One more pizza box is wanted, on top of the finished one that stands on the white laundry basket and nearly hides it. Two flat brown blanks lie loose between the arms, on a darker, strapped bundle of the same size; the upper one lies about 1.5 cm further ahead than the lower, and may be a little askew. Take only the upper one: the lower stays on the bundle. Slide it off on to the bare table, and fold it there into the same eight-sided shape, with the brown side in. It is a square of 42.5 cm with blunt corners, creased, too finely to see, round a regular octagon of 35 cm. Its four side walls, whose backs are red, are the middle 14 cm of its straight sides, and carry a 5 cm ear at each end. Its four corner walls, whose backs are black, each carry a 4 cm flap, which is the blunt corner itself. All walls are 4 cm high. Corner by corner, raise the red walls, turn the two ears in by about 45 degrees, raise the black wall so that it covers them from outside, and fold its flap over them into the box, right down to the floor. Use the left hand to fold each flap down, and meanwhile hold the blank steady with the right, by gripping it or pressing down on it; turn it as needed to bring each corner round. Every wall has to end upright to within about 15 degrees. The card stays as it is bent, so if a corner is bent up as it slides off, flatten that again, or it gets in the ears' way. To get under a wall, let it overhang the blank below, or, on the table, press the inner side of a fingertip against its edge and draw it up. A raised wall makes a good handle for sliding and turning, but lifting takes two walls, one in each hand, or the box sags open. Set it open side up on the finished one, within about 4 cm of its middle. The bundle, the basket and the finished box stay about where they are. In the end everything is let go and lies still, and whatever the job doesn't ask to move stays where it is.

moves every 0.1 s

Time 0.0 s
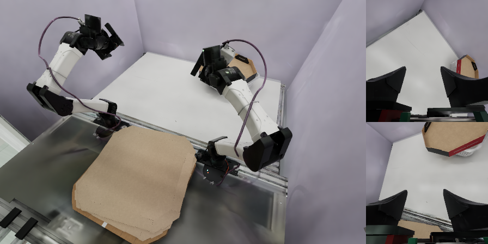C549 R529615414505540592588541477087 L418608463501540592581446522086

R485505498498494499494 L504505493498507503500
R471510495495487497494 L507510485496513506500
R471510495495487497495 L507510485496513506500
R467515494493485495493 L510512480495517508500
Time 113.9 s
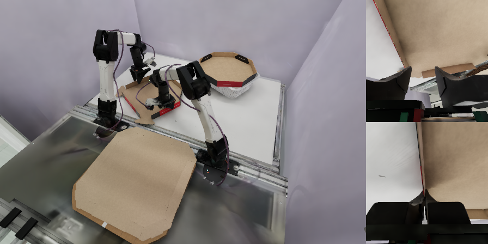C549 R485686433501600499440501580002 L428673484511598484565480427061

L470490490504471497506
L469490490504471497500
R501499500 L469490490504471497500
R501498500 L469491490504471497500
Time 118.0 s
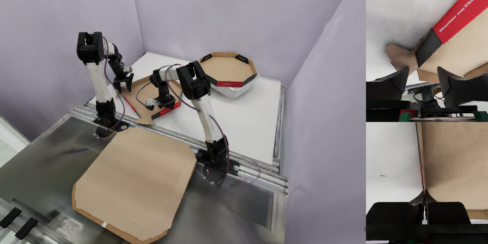C549 R486686433502600499440502580002 L410685472525597493596475490070

L506516507
L505511505
L504510505
L498500495503502505506
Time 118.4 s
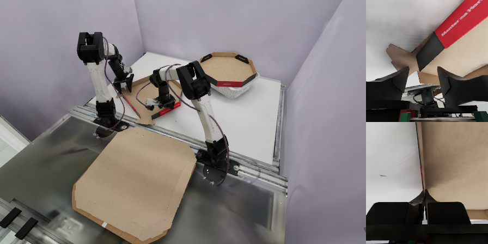C549 R486686433502600499440502580002 L410686472524597494596475491071

L491491486504502512506
L490489485503502512505
L491492474502502517507
L496495468503501519507
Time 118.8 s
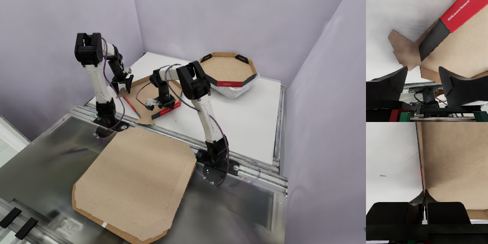C549 R486686433502600499440502580002 L408685467513599496599487489080

L500499466502501518505
L506502473503500513500
L511506484504499507500
L523507493503499504500
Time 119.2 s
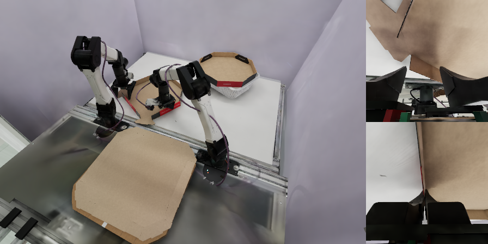C549 R486686433502600499440502580002 L410686456501600495599499487082

L533503503503499502500
L540497516504499501500
L541496522504498500500
L532496523503497500500
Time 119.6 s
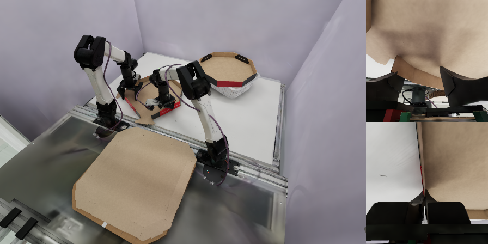C549 R486686433501600499440502580002 L421687457499600495599501485082

L523496520503497500500
L499496520503497500500
L481495523
L471495524
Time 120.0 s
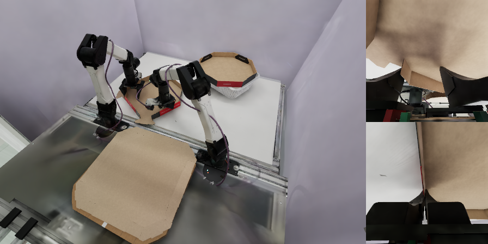C549 R486686433501600499440502580002 L421687461499600496599501490082

L466494531
L468494535502504500500
L475494532501506500500
L485495536500506500500
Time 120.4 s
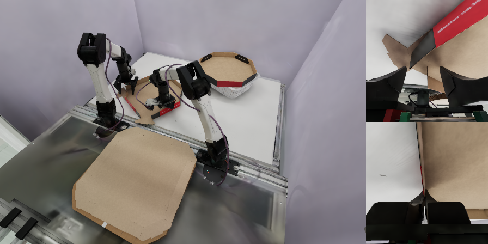C549 R486686433501600499440502580002 L411687471500600498600500493082

L494495538499506500500
L500496538499506500500
L509497537500505500500
L517496533499504500500
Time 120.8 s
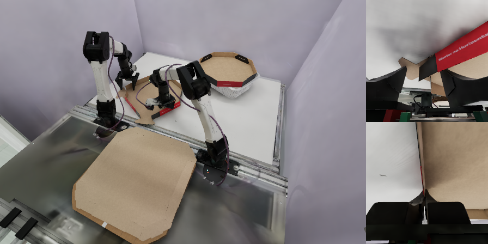C549 R486686433501600499440502580002 L411687483500600499600500490082

L529497517499503500500
L540499500
L533499489
L531497483
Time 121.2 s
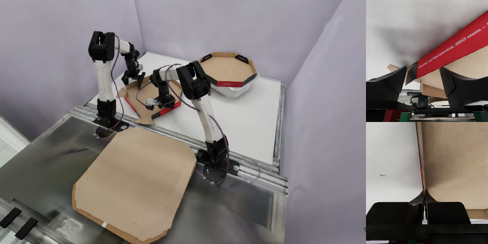C549 R486686433501600499439502580002 L421688485499600498599500486082

L527496480
L523495479
L521495481
L506483488501500499500
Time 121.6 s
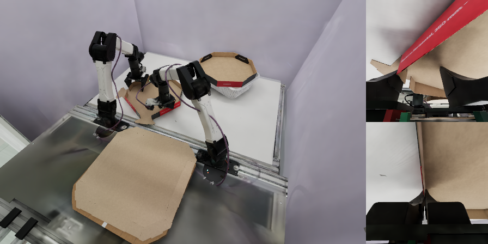C549 R486686433501600499439502580002 L426688480499600496599501487082

L493472492501499497500
L486460494501499495500
L482453492500500494500
L473462488499501491494
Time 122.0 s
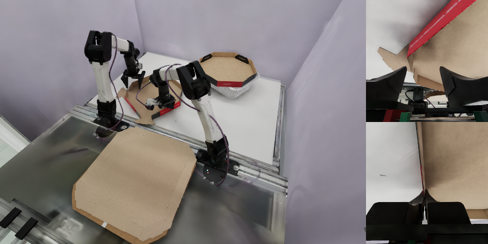C549 R486686433501600499439502580002 L422680478501600497600498491082

L469472486499503488494
L468482483499504486495
L477489483498505489500
L485492484498507489494
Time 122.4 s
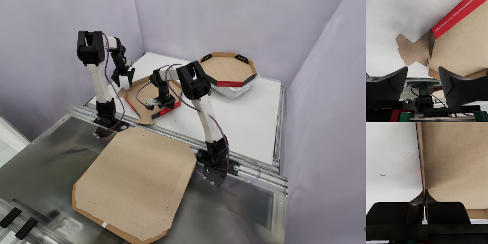C549 R486686433501600499439502580002 L410676475510599497599489494076

L490492487499507490494
L490492488499506490495
L489491489500505491500
L492491490500505492500
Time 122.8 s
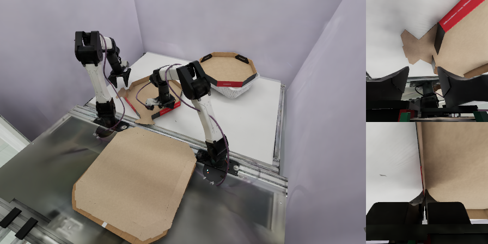C549 R486686433501600499439502580002 L406676473517599496598483492071

L496492490500505492500
L497492491500504492500
L497492491500504493500
L497491491500504493500
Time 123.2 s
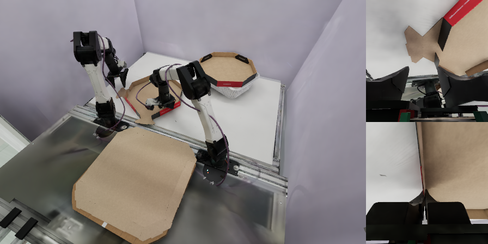C549 R486686433501600499439502580002 L403675472520598495597479491071

L498492492500504494500
L501492493500503494500
L503492494501503495500
L505492495501503496500
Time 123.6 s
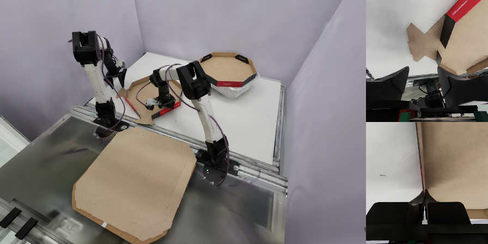C549 R486686433501600499439502580002 L401675471522597495597477491071

L506492495501503496500
L506492496501502496500
L506493496500502496500
L505493496500502497500
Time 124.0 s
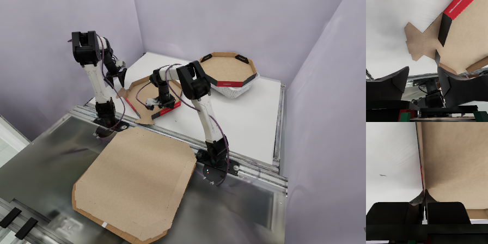C549 R486686433501600499439502580002 L402674471524597495596476489071

L503496497
L502498499
hold
hold
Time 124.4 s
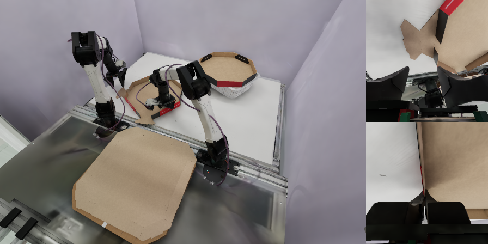C549 R486686433501600499439502580002 L403673470526597494596474488071

hold
hold
R500491499498500503500 L498503510501500500512
R499482499496500506500 L497506518501500500512
R498473499494500509500 L497519520501500500509
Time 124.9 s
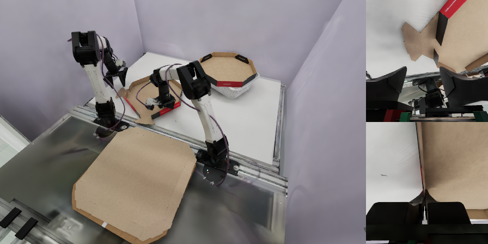C549 R486685432500600498439502580002 L402673471526597495596474488082

R498465499492500511500 L498533518
R497470500494500510500 L500540512
R498480498495500507500 L501542508
R498490495496499504500 L508531505501500501494
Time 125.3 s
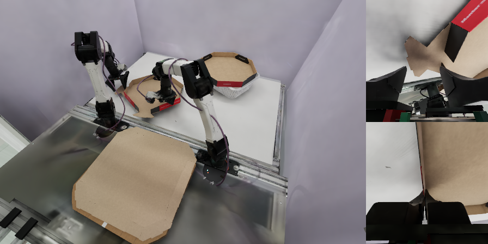C549 R486678434493600495440500580002 L402681473526596493596473489082

R497494495496499503500 L514520504502499501494
R497495497497499503500 L517509503502500501483
R497495498498499503500 L517503501501499500487
R497502499499500501500 L510496502502498503479
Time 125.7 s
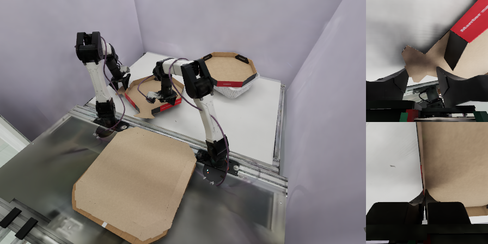C549 R487678432495599491440504580002 L405685472525597493596474487064

R494508501502499500500 L505490501502498506487
R492514503505499498500 L503487500503498511481
R492520505507499496500 L503485499502499514489
R493525505508499494500 L502489499502498516483
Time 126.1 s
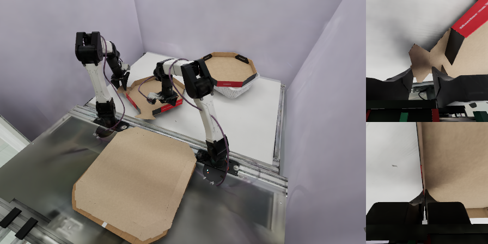C549 R488679431497600491441505581002 L406681473516599498598483486043

R492528506510499494500 L502494498501498517489
R492524507508499495500 L500505500500497515485
R492520507507499497500 L499515502500497513492
R493514507505499498500 L498523503500497509493
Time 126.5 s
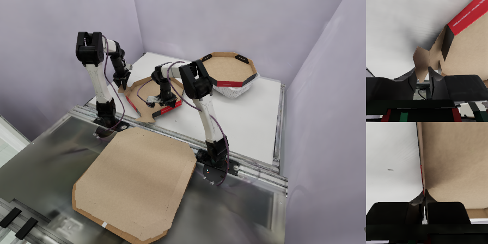C549 R487682432499600496441503581002 L407680473505600498599495485027

R494514506504499498500 L498530504500497507500
R497514503503499497500 L497533506500497505495
R498514502502499497500 L496534506500498505500
R499514501502499497500 L499526506501498504487
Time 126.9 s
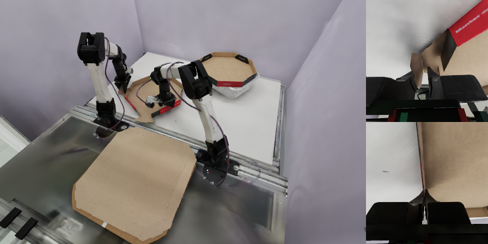C549 R486683433499600499440500580002 L406687472503600496599497486021

R501512500500500497500 L500519505502498504489
R502507499 L501505503502498504492
R503502499 L500497501502499504500
R503500499 L499483499502499504513
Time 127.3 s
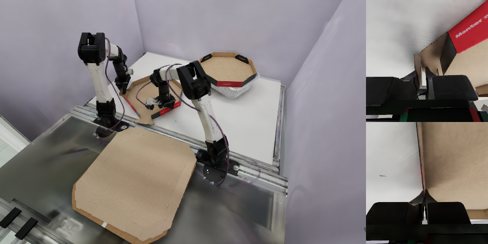C549 R485686433500600499440501580002 L406688472502600497599497486014

R502499499 L498469496502499503514
R502499499 L496462498501498499527
R503499500 L494460502500498495517
R502499500 L496473504499499491525
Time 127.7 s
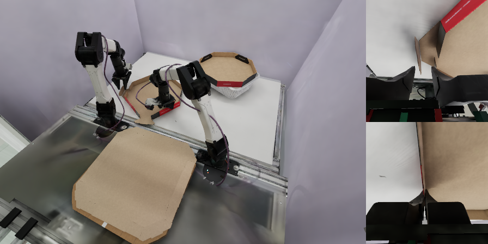C549 R485686433500600499440501580002 L406678473505600499599495487044

R502499500 L498486502497499489515
R502489500498500503500 L503500501496501488525
R502479500495500506500 L508507505497501487515
R501470499493500509500 L510518508497501486524
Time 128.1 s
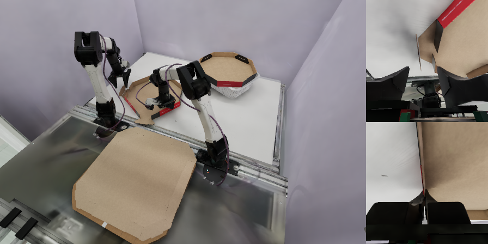C549 R485686432501600498440502580002 L406675472515599497598485488070

R498462500491500513500 L511526510497501486515
R498469500493500512500 L510528510499501488511
R499477498495500510500 L510530509501500490500
R498486495496500507500 L511524506502500493500
